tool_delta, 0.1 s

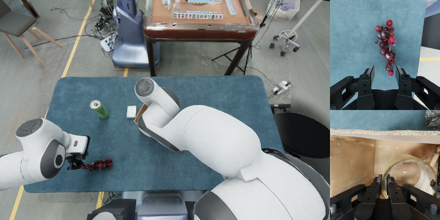R -40 740 366, 8 96 28, -34 29 -90, 8. L -378 732 72, 3 99 -17, 5 -17 -98, 39. Camera 862, 0 91 40, 100 0 0

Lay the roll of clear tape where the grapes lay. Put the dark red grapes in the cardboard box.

R500500500500500500492 L554498513487508464541
